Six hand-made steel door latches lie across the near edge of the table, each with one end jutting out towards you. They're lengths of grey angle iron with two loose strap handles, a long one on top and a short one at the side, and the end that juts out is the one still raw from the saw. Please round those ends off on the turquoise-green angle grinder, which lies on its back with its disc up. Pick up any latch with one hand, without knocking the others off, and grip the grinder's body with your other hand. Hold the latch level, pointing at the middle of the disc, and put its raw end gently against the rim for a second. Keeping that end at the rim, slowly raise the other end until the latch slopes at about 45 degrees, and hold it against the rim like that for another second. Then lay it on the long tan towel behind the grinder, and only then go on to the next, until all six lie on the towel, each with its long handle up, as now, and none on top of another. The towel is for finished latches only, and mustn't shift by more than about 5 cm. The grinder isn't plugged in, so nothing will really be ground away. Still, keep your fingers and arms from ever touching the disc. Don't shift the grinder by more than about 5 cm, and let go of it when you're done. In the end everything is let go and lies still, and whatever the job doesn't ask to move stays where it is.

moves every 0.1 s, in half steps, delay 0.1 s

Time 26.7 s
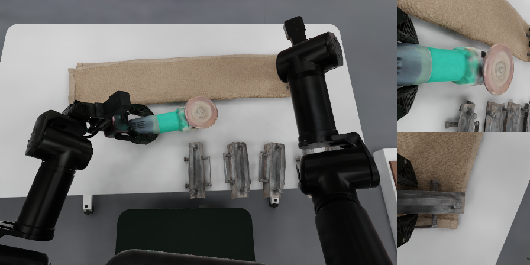C572 R593714373518591538593471524043e571634274 L481715323570569515522500402059e421660229

R503498504
R503496504
R502496502
R497480496
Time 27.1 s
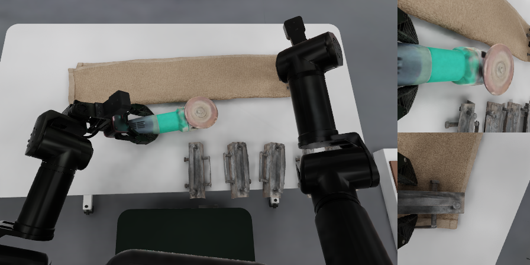C572 R593714373518591538593471524044e571635274 L481715323570569515522500402059e421660229

R493464493
R490444485502494498500
R490432475502490498500
R502438469502476498500
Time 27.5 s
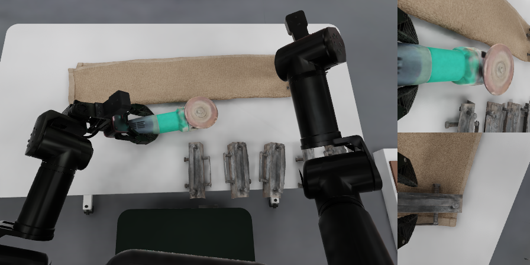C572 R589702370515590540592472529044e579637269 L481715323570569515522500402059e421660229

R513452464500464498500
R528470458499462496500
R529476462499460496500
R527484460499460496500
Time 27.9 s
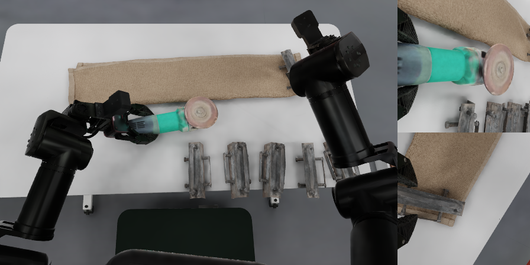C572 R591695364505590543582472550044e594637261 L481715323570569515522500402059e421660229

R527486462499462496500
R525490460498462498500
R527488462498462498500
R529490462497462496500e553484448
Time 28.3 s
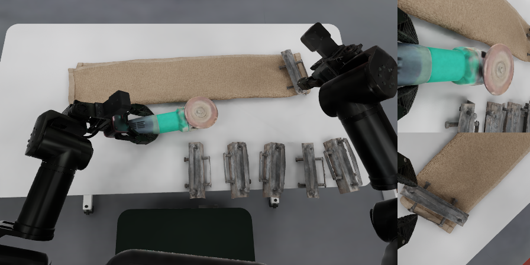C572 R595691357492590542561471574044e610634250 L481715323570569515522500402059e421660229

R527492462497462496500e546484451
R527496462497462496500
R527496460497462494500
R529498460497464494500
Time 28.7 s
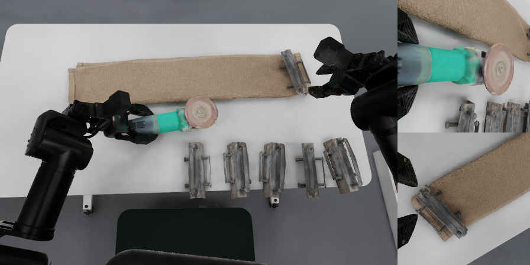C572 R598689351483591539539470587044e618630242 L481715323570569515522500402059e421660229

R529500462497464494500
R531504461497464492500
R529504462497462490500
R529504462497462490500
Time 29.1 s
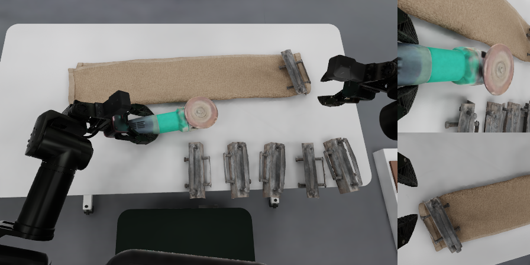C572 R602688344477592532511470595044e624623237 L481715323570569515522500402059e421660229

R529504462497464492500
R527506462499464492500
R527506464499464492500
R527506462499464492500
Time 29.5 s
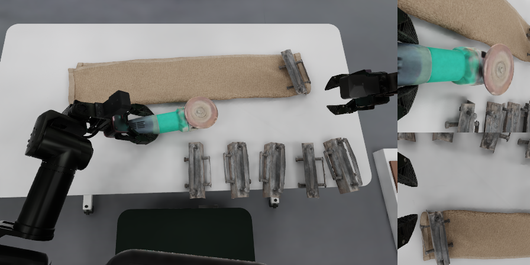C572 R606689335474593524479470593044e627618235 L481715323570569515522500402059e421660229

R527502466501464492500
R528500468503464492500
R528500468503464492500
R528500468503464492500
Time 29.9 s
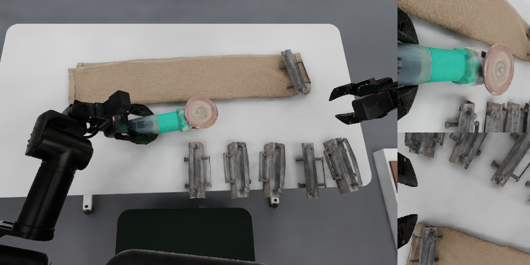C572 R610689328473595518452470583044e627616236 L481715323570569515522500402059e421660229

R526500468503462493500
R524502470501462496500
R522502473502464498500
R520502473502464500500
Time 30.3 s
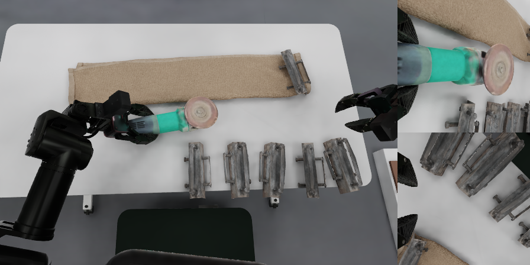C572 R614690322472595512432471568044e625616240 L481715323570569515522500402059e421660229

R520504473502462500500
R517504477500462502500
R515502480498464502500
R512500484497466505500
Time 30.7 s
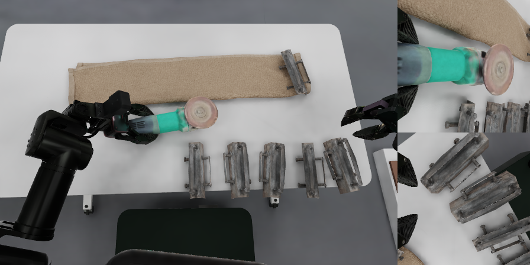C572 R615692316467594504417469546044e621612252 L481715323570569515522500402059e421660229

R534502467494458499500e488384560
R550504451490450497500e480402557
R562500441488442498500e477418550
R568498436484436498500e478432544
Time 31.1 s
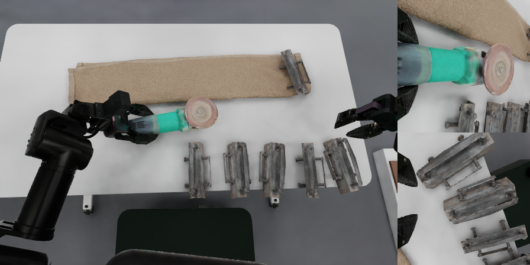C572 R615696313466594497410469531044e619603258 L481715323570569515522500402059e421660229

R569494434482432499500e479444535
R563486443484442498500e484454527
R555482444484444498500e489460520
R545486449484448498500e494468513
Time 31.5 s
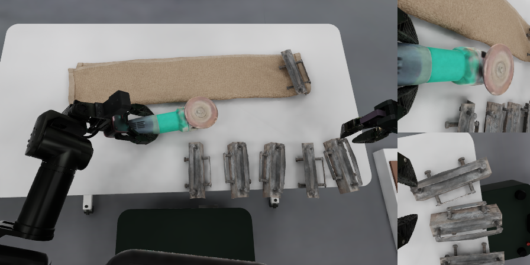C572 R623696306469593481405469506044e617598262 L481715323570569515522500402059e421660229

R531494461487460496500
R514500484495482497500
R505502493498490500500
R508504489496486499500
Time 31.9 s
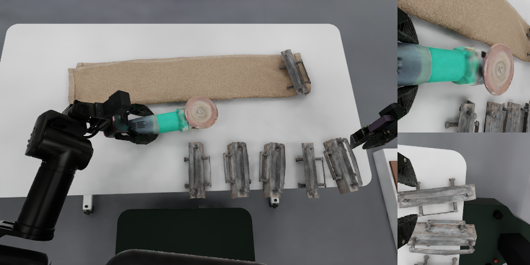C572 R626696302474593473405471492044e616595263 L481715323570569515522500402059e421660229

R510506484496484499500
R506504487498484500500
R508504487498484498500
R505502491498490498500e497492505
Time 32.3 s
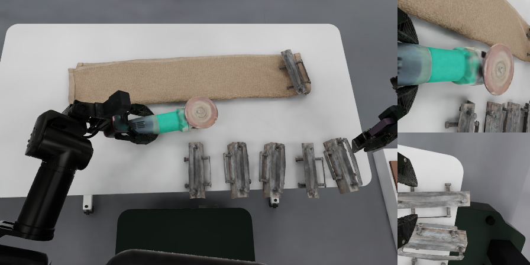C572 R627697300477592469406471483044e616595263 L481715323570569515522500402059e421660229

hold
R502498502
hold
hold
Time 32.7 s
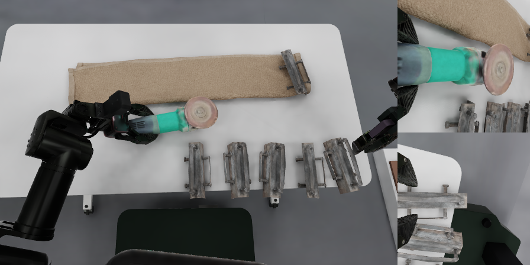C572 R627697299478592468406471482044e616594263 L481715323570569515522500402059e421660229

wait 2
R499514494
R494526489
R489542479
R486548476
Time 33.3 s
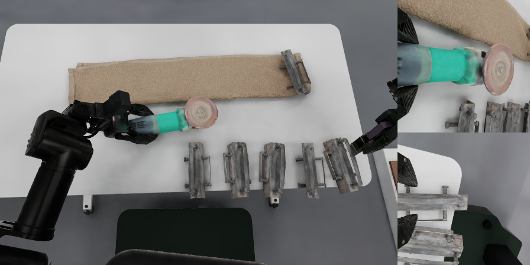C572 R626703297479592468406472482044e617596262 L481715323570569515522500402059e421660229

R489534481
R490528485
R490530487
R492530485
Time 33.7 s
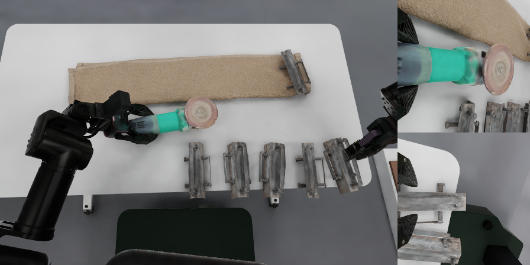C572 R625709295478592468406472482044e617599262 L481715323570569515521500402059e421660229

R494520489
R495516493
R495516495
R495516493
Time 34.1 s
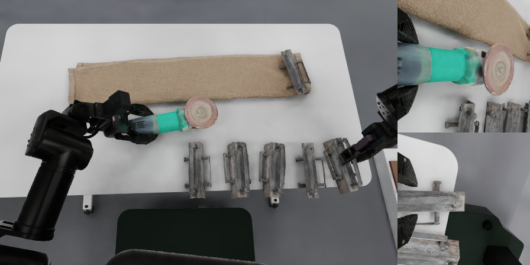C572 R624712294478592468406472482044e617601261 L481715323570569515521500402059e421660229

R495516493
R495514495
R495514495
R495510497
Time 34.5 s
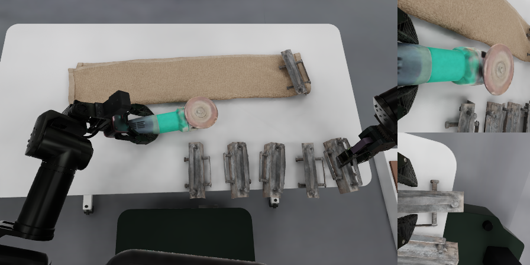C572 R623715293478592468406471482044e617602261 L481715323570569515521500402059e421660229

R497506496500500502460
R498502498500500502460
R498500498498500500464
R500502498498500500466
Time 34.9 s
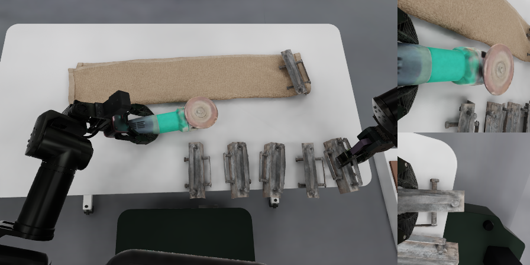C572 R623715293478592468406471482034e617602261 L481715323570569515522500402059e421660229

R500502498500500500466
R499502496500500500466
hold
hold
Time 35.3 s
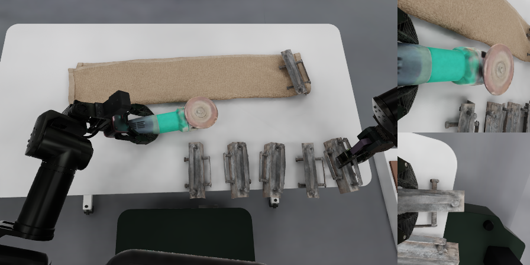C572 R623715293478592468406471482034e617602261 L481715323570569515521500402059e421660229

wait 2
R500484498
R500466498
R495440505500504500490
R489422510
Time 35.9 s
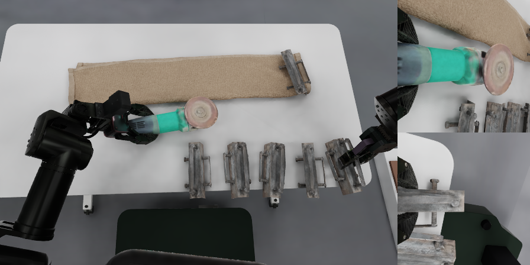C572 R623709291478592467406471483034e618599260 L481715323570569515521500402059e421660229

R469432527502516502490
R451450539504528501490
R454468535502524502490
R450480535500524502490
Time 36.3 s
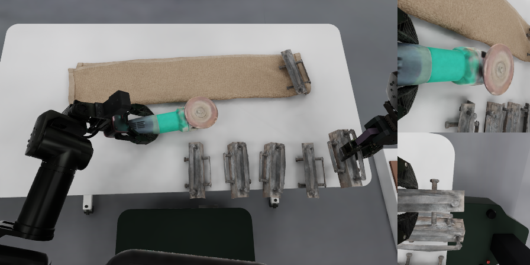C572 R616699296473592471404471496034e618596260 L481715323570569515521500402059e421660229

R443488536500532500490
R452490531503524504490e486494516
R454494529501524504490e488494514
R454494533500530498490
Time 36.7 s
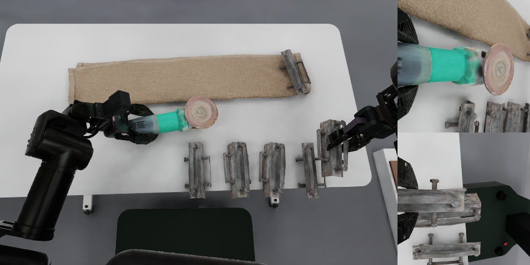C572 R605698303469592478405472517034e616596263 L481715323570569515522500402059e421660229

R456492531502524502490
R456496529500526502490
R448498534500532502490
R457496524500524502490
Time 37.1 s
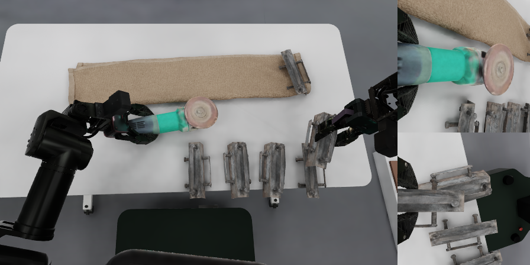C572 R596697309465592485411471535034e617596262 L481715323570569515521500402059e421660229

R458494520498522502490
R444494534500530502490e516482482
R455492525500522502490
R457492522500522502490
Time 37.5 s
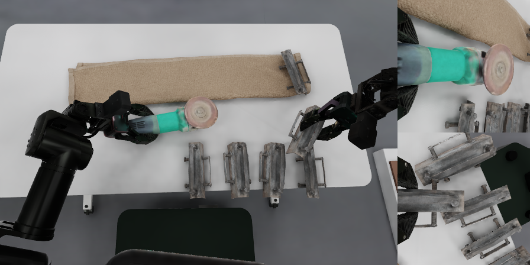C572 R588697314463592490417472548034e619595259 L481715323570569515521500402059e421660229

R447494538502532502490
R451490523503520504490
R451490523500520502490
R445492538500532500490
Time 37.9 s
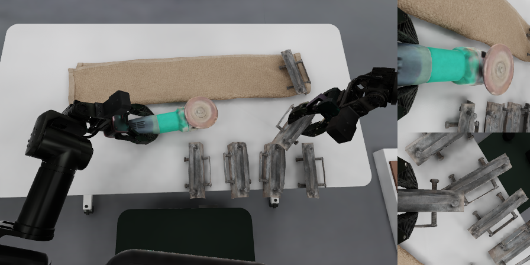C572 R580697320463593498428472563034e622594256 L481715323570569515521500402059e421660229

R449490525502520502490
R451490523502520502490
R445492538502530502490
R449488525503520504490
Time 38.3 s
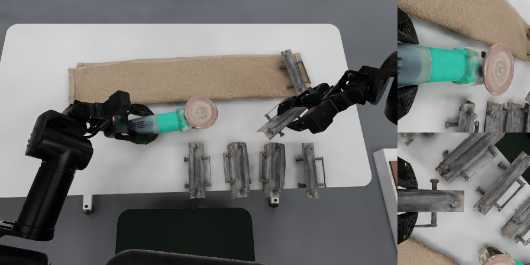C572 R571697326463593506442472577034e622593256 L481715323570569515521500402059e421660229

R447490528502520502490e497506505
R443492538502530502490
R447492522503520504490
R452498515500516502490
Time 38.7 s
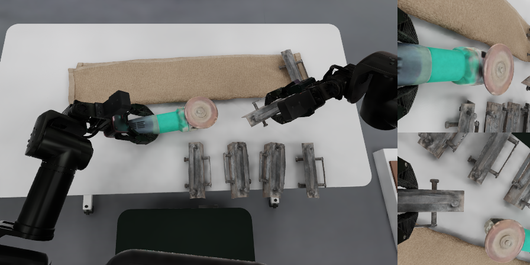C572 R561696331465593513457472586034e621593258 L481715323570569515521500402059e421660229

R459500522500522500490
R450496519502518502490
R463496511502510502490
R473500508502510502490
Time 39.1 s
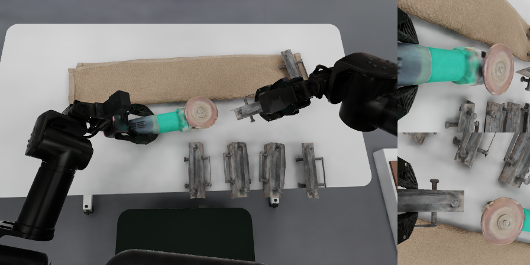C572 R555697333466593517467472590034e619593260 L481715323570569515521500402059e421660229

R475502508502512502490
R472502502502510502490
R476502501502508502490
R478502503502508502490
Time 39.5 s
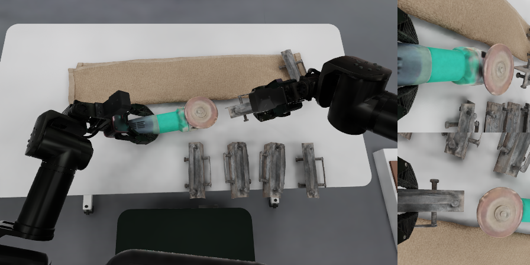C572 R552698334468593520475471593034e618594262 L481715323570569515521500402059e421660229

R478502505502508500490
R478500503500508500490
R480498503
R489496506e500510500
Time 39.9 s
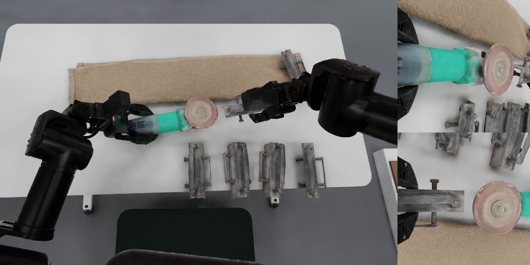C572 R549699334470593521480472594034e616595263 L481715323570569515521500402059e421660229

R493496505e502508498
R495496505
R495496505
R497496505
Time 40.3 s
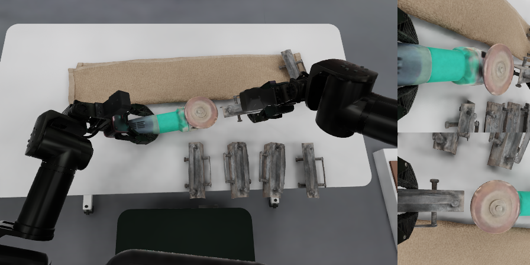C572 R549699334469593521481472594034e616596263 L481715323570569515521500402059e421660229

R497496505
R497496505
R498498502
hold
hold
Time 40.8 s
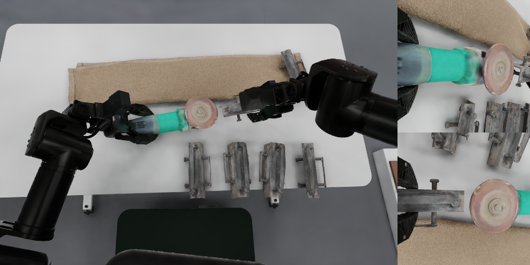C572 R548699334469593522481471594034e616595263 L481715323570569515521500402059e421660229

hold
R494498501
R488498500
R483500496
R485500496
R487502496
R489502495
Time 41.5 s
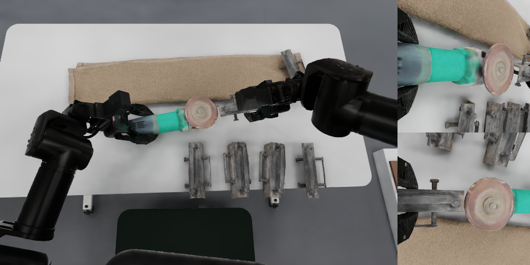C572 R546699334469592522480471594034e615595264 L481715323570569515521500402059e421660229

R491502495
R495504495
R495504495
R495504495
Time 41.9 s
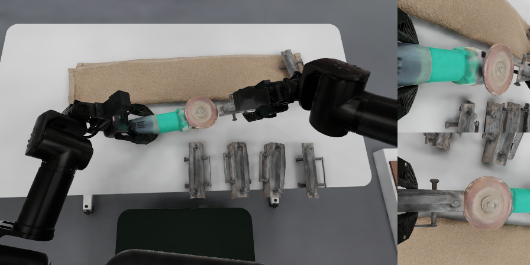C572 R545698334469592523481471594034e615595264 L481715323570569515521500402059e421660229

R495504495
R497504494
R497502494
R497502494
R497502496
R497502496
R497502496
R497502496
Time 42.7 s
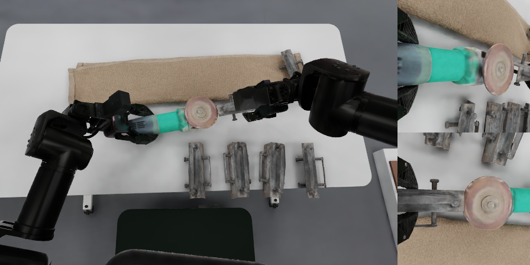C572 R545699334469592523481471594034e615596265 L481715323570569515521500402059e421660229

R497502496
R497502496
R497502496
R497502496
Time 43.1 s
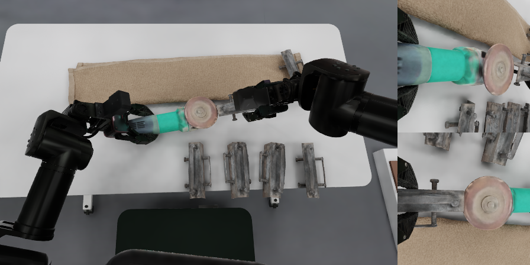C572 R545699334469592523481471594034e615596265 L481715323570569515521500402059e421660229

R497502496
R497502496
R497502496
R497502496
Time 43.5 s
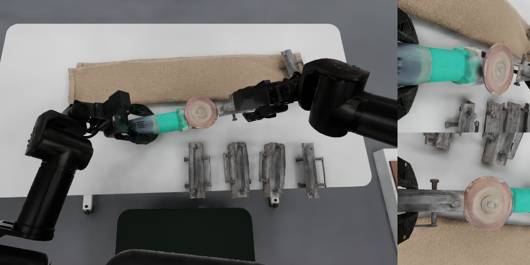C572 R545699334469592523481471594034e615595265 L481715323570569515521500402059e421660229

R497500496500500498490
R497496496501500494490
R497490496502500488490
R496486499504498483490
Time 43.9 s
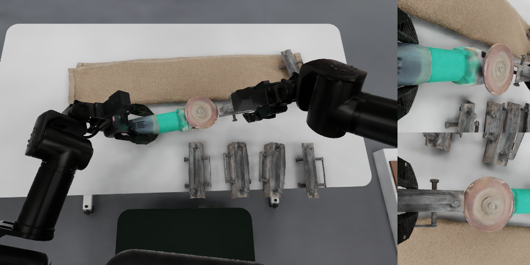C572 R545698334475594523480471594034e613594267 L481715323570569515521500402059e421660229

R494482501505498479490
R494480501505498477490
R494480499505498477490
R492480499505498479490
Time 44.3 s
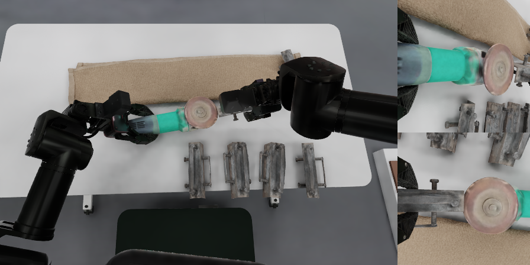C572 R545695334489596526476472593034e608591271 L481715323570569515521500402059e421660229

R492480499505496479490
R492480501505496477490
R490482501505498477490
R488482500507498477490e452494529
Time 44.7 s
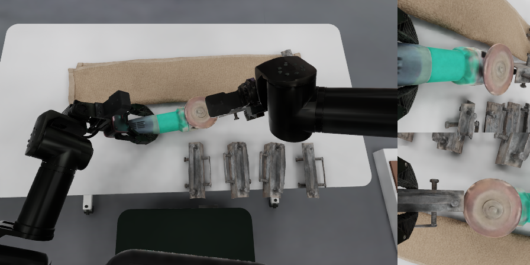C572 R545692334504596529472474592034e600588277 L481715323570569515521500402059e421660229

R490482497505498477490
R488484500505498479490
R488484500505498479490
R488484500505498477490
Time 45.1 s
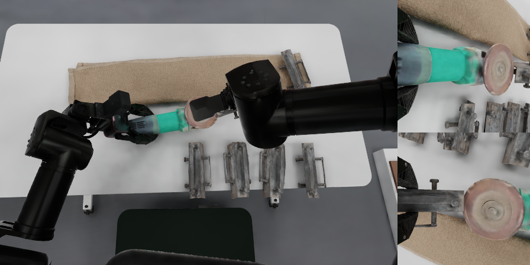C572 R544689333519593532468475591034e588587282 L481715323570569515521500402059e421660229

R486484500505498477490
R486486500505498477490
R486488500505498479490
R486488498503496479490
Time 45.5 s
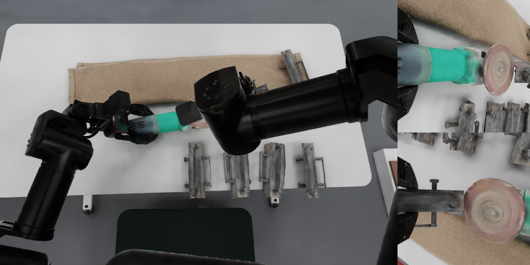C572 R542685333535587535463478590034e575585287 L481715323570569515521500402059e421660229

R488492498502498486490
R490494497503498490490
R494498499
R494500499
